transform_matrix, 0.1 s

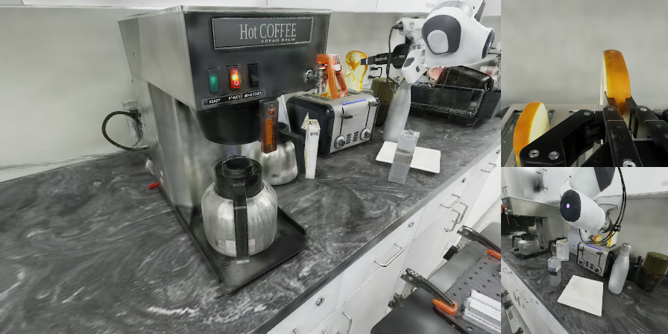R 683 -229 306, 98 3 -19, 3 -100 -1, 12. Camera 57 638 418, 76 -44 -48, -52 -85 -3
matrix: 0.185 0.027 0.982 0.683 -0.010 -1.000 0.029 -0.229 0.983 -0.015 -0.185 0.306; gripper: 0.012

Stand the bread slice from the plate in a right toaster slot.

matrix: 0.157 0.030 0.987 0.703 -0.005 -0.999 0.032 -0.224 0.988 -0.010 -0.157 0.307; gripper: 0.000
